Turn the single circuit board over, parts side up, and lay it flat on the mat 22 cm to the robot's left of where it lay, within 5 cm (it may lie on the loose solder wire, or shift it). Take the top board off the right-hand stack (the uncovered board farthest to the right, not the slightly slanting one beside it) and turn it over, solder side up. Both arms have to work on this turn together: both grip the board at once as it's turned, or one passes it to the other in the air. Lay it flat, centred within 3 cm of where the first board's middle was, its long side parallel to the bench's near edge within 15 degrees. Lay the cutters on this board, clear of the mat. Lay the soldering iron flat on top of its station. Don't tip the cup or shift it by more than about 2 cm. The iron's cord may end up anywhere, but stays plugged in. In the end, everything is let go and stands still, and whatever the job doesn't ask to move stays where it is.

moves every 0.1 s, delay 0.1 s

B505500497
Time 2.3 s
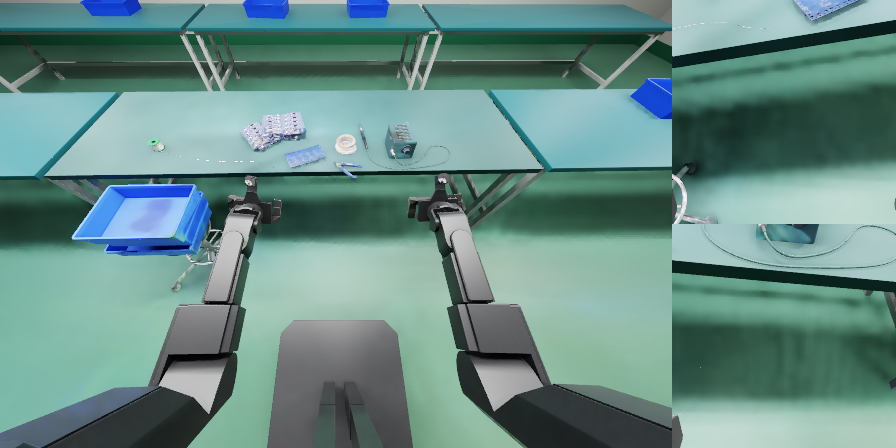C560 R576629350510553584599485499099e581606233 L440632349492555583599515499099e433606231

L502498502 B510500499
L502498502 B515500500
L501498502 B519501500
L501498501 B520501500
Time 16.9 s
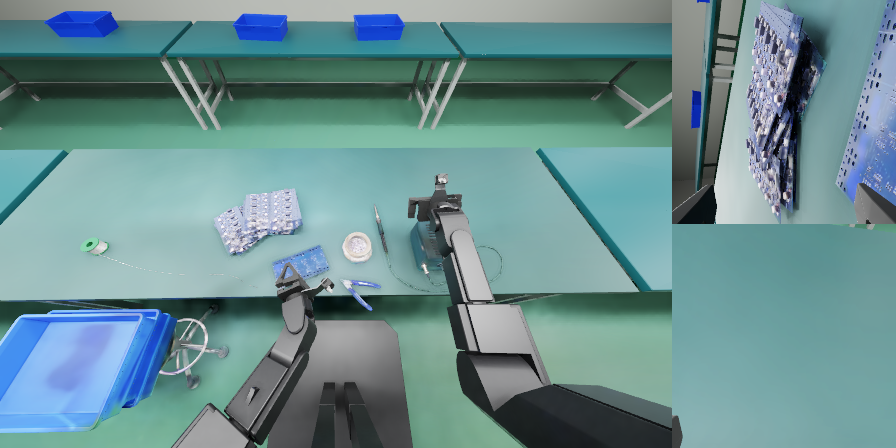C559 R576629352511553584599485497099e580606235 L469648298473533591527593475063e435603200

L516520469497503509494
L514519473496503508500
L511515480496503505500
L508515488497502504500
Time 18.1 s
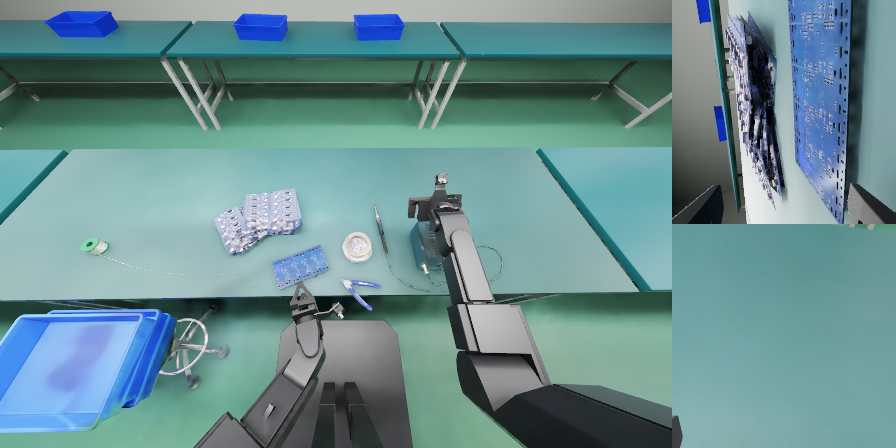C559 R576629352511553584599485497099e580606235 L474659288473531591508595470056e439604199

L501506506
L501505506
L501503504
L501502502
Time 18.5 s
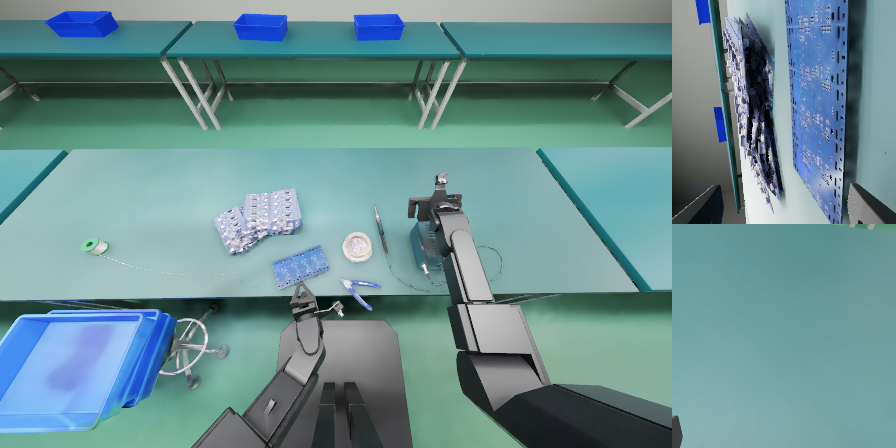C559 R576629352511553584599485497099e580606235 L474660289473531591508595470056e439604200

L501502502
L501502502
L501502502
L501502502
L500501502
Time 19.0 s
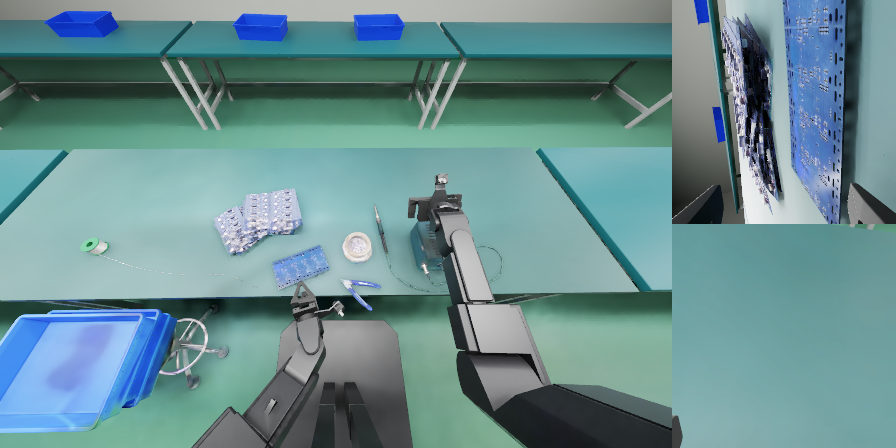C559 R576629352511553584599485497099e580606235 L474660289473531591508595470056e440604200

hold
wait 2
L500502502
L500503504
L500504506
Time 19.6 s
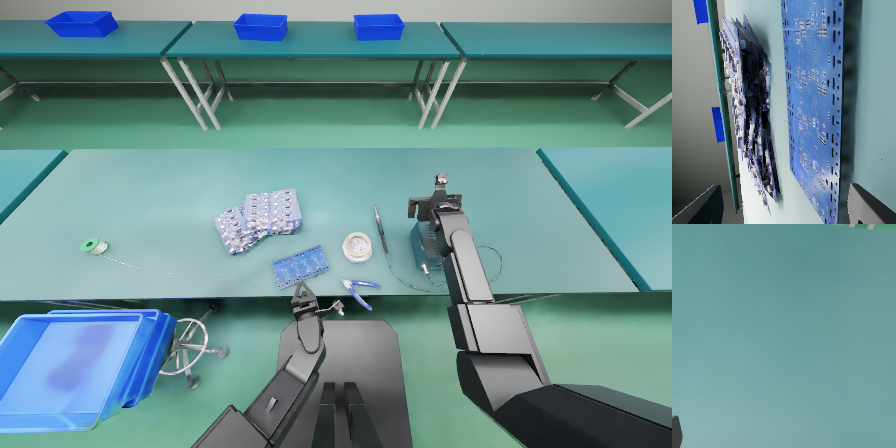C559 R576629352511553584599485497099e580606235 L475661290473532591508595469056e440605201

L499504506
L499504505
L499504505
L499505505
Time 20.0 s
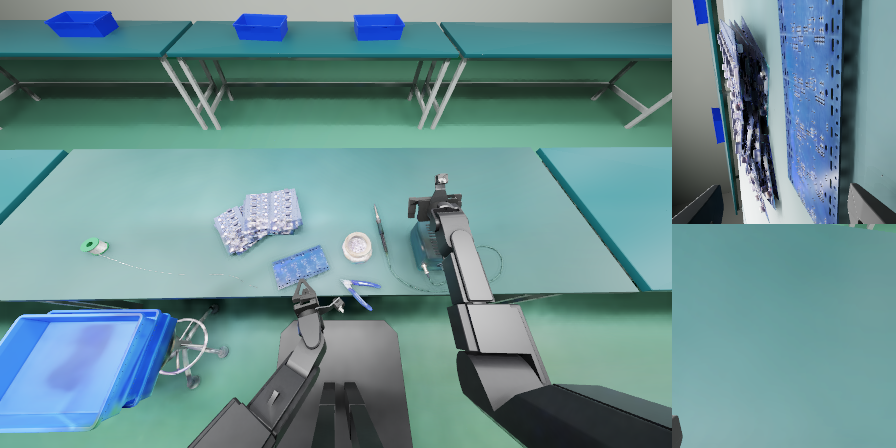C559 R576629352511553584599485497099e580606235 L475662292473531591508595470056e441605203

L499504505
L499504505
L499505505
L499504505
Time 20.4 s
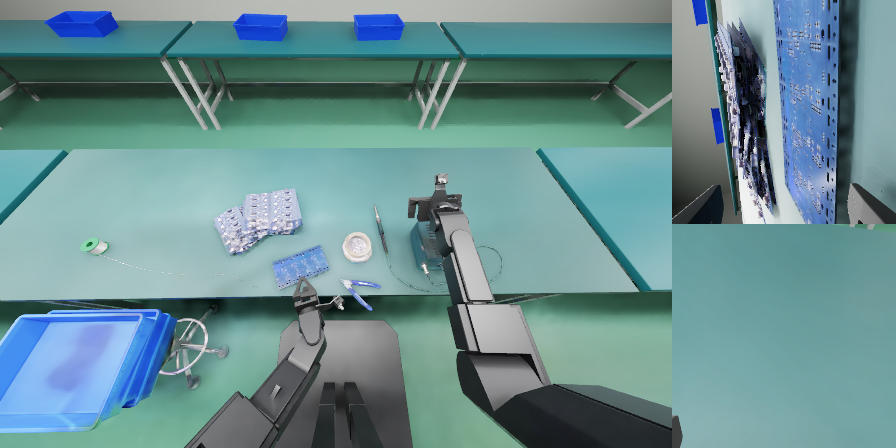C559 R576629352511553584599485497099e580606235 L475664294473531591508595470056e441606205

L499504506
L499504506
L499504505
L498503505
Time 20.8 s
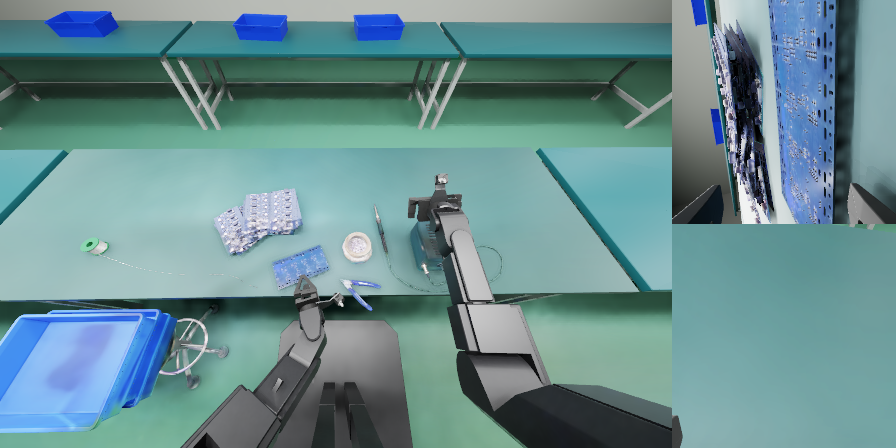C559 R576629352511553584599485497099e580606235 L475665296473531591508595470056e442607208

L497503506
L497502506
L497501507
L497502506
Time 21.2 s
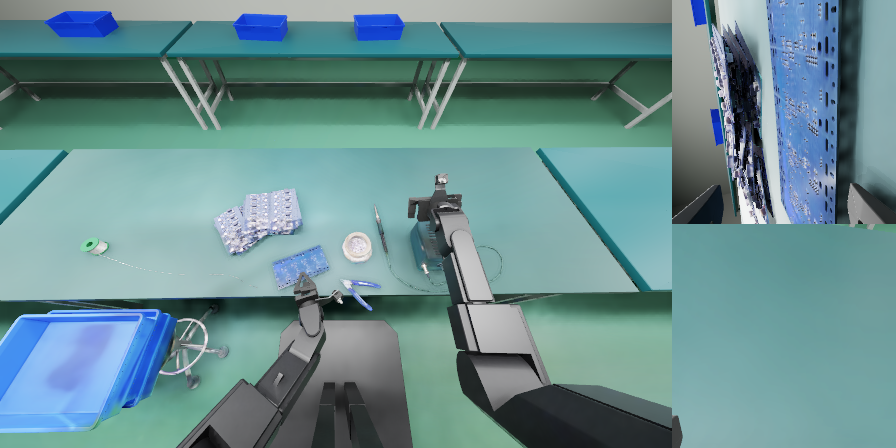C559 R576629352511553584599485497099e580606235 L474666298473531591508595470056e442607210

L497502506
L497502506
L498502507
L498502506
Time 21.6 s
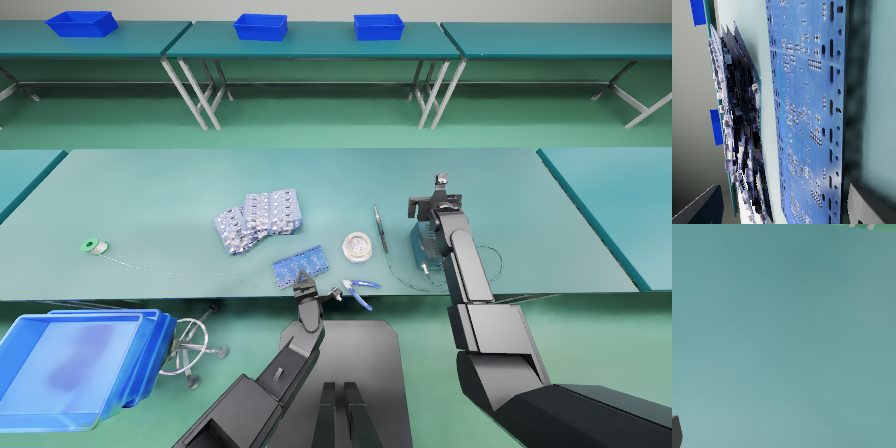C559 R576629352511553584599485497099e580606235 L473667300473532591508595470056e442607212

L498502506
L497503506
L497503506
L500500500
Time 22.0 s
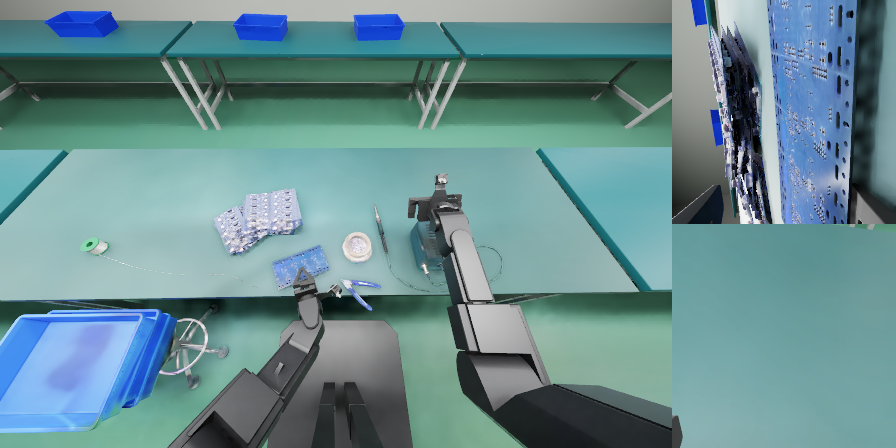C559 R576629352511553584599485497099e580606235 L473668302473531591508595470056e443608213

L500500500
hold
hold
L501500499500500500460
L501500499500500500460
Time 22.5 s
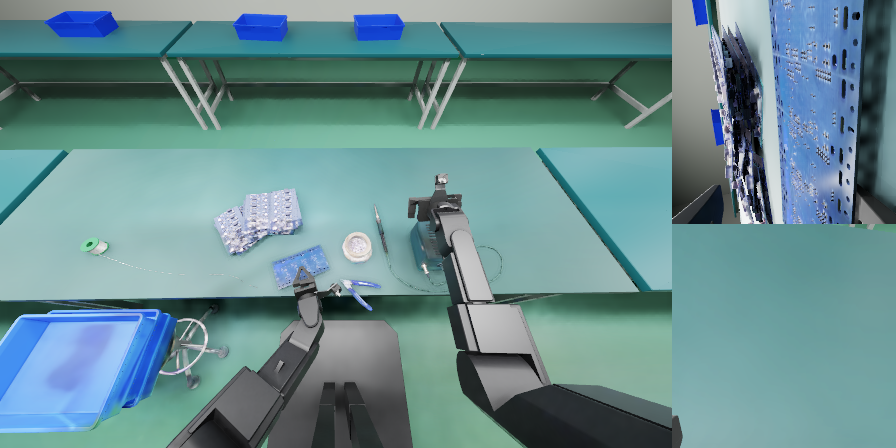C559 R576629352511553584599485497099e580606235 L473668303473531591508595470050e443608214

L500500499500500500460
L499500499500500500478
hold
hold
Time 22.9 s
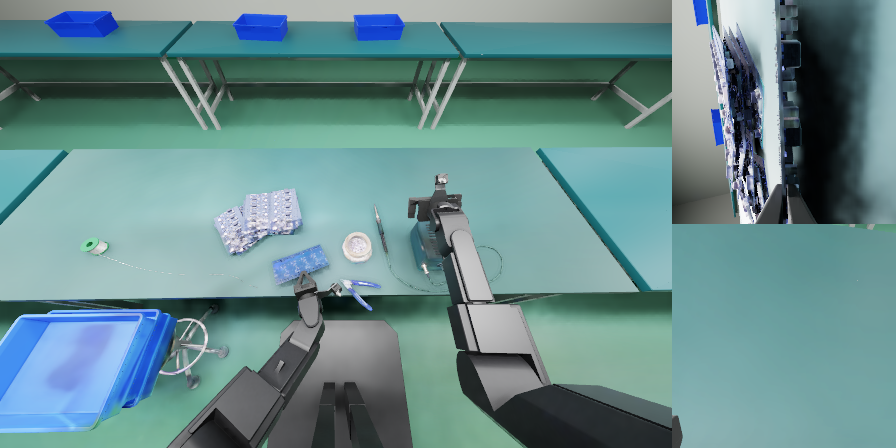C559 R576629352511553584599485497099e580606235 L473667303473531591509595471002e443608214

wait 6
L499497500502500501498
L500494500504500501498
L499489500509500500498
L499485500512500500498
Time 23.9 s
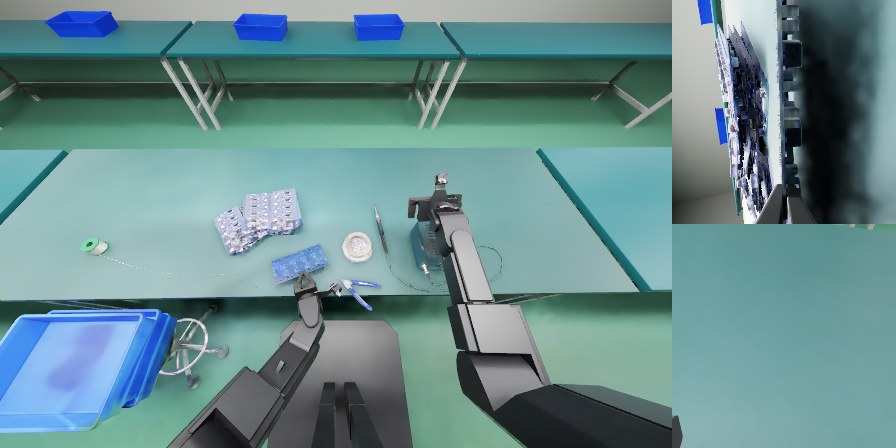C559 R576629352511553584599485497099e580606235 L473666304473527592509596474002e443608214

L495486498512500496498
L493485498512500492498
L487485498510499487498
L486487498508499484498
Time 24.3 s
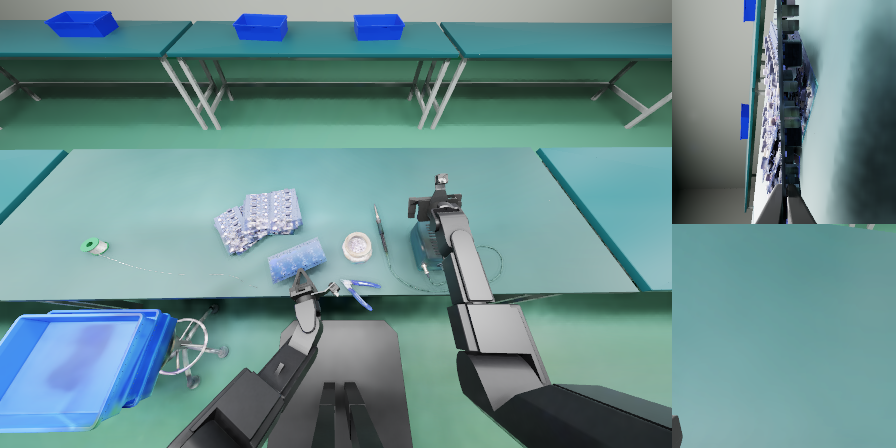C559 R576629352511553584599485497099e580606235 L472660304473514595515598490002e443608214

L484484496509499485498
L484483495509499484498
L486483495509500483498
L488481496509501483498
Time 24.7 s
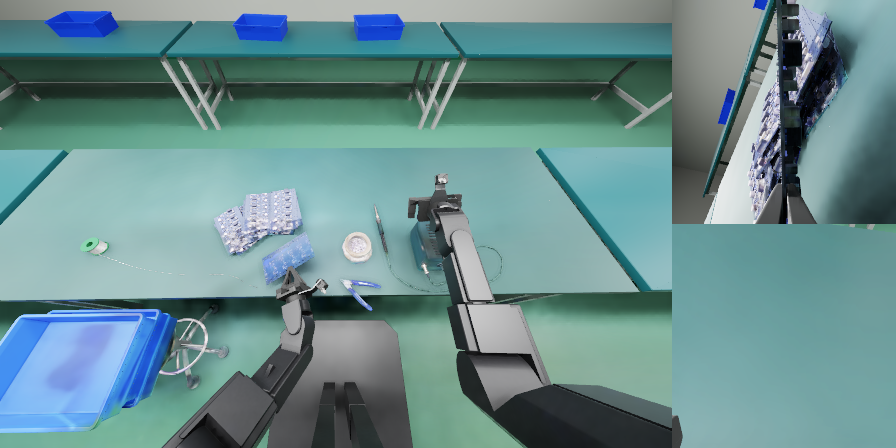C559 R576629352511553584599485497099e580606235 L463655304472510596541591503002e439607213

L488481495508501483498
L489480495507501482498
L489480495507501481498
L489479496507502481498
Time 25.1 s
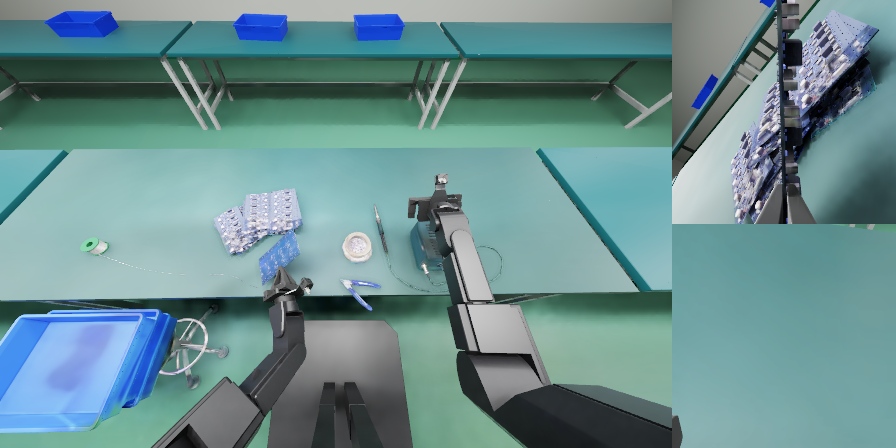C559 R576629352511553584599485497099e580606235 L457650303473509596564576511002e433605210

L489479497506502481498
L488478496506501481498
L487480496506500481498
L486482496506500482498
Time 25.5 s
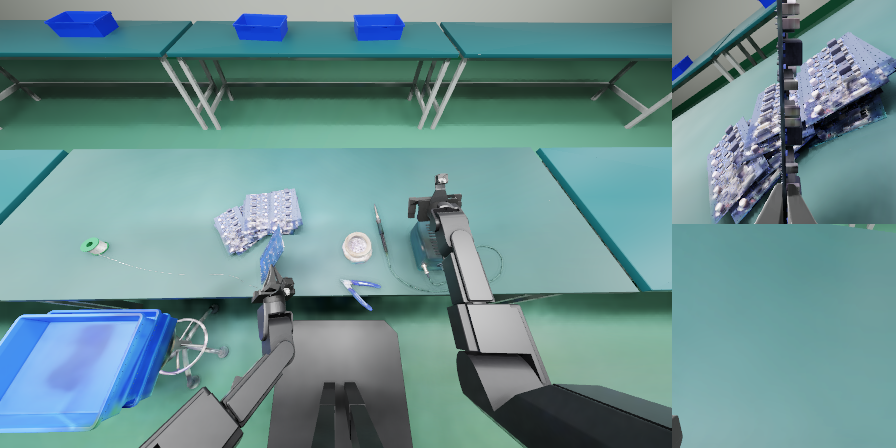C559 R576629352511553584599485497099e580606235 L452645302477510597582555514002e426602207

L482484497506499482498
L481486497506499482498
L482487497505499482498
L482488496504499482498
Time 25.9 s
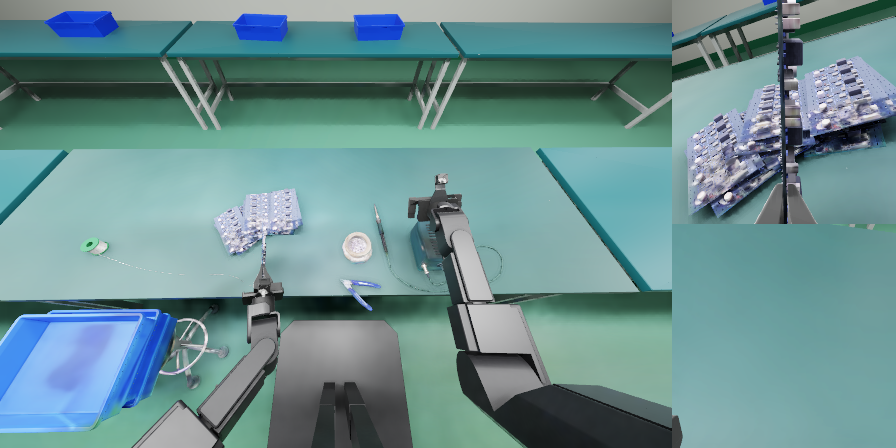C559 R576629352511553584599485497099e580606235 L446642301479510597594528518002e422599202

L481488496505499482498
L481489496505499483498
L481493497504498483498
L481495496504498482498
